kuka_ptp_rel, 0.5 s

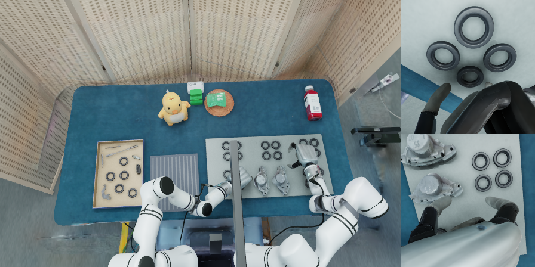R joints 42 -61 -10 -102 -42 60 -7, 396 -369 111, 4 25 -97, 99 -16 0, 57, tips 24 91 125, 19 137 143, -2 80 88, -16 86 79, -35 85 78. L joints -90 -114 -11 -81 18 49 60, 296 -149 31, -22 -23 -95, 73 -69 0, 53, tips -8 84 128, 4 128 154, 10 74 84, 22 85 73, 39 88 65. Camera 58 49 1342, 36 -2 -93, -4 -100 0

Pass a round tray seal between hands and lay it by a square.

R: GRIP(60.4)
L: PTP_REL {A1 15.02, A2 11.44, A3 5.82, A4 -23.60, A5 4.17, A6 20.06, A7 -2.01}
L: GRIP(60.8)
